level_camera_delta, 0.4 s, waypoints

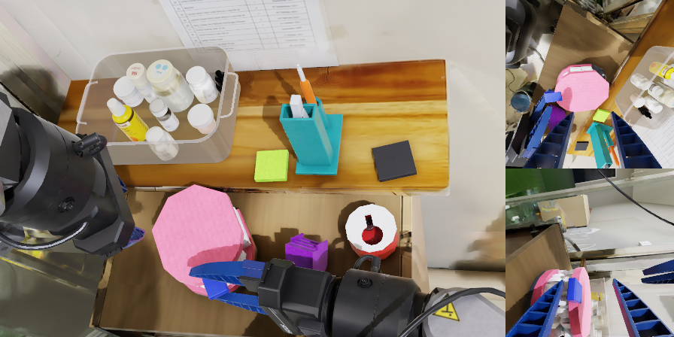R -241 656 205, -96 9 25, -6 -99 13, 65. L -301 548 263, -2 97 23, -38 -22 90, 50. Camera 717, -25 85 46, 96 28 0

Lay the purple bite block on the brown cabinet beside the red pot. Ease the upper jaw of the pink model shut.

R522498494500500500501 L500500500500500500501
